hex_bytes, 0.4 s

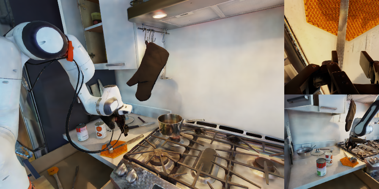R -155 465 825, 10 97 22, -58 -12 80, 37. Camera 563, -2 25 97, 100 8 0

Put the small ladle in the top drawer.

7FD80080880080080094D
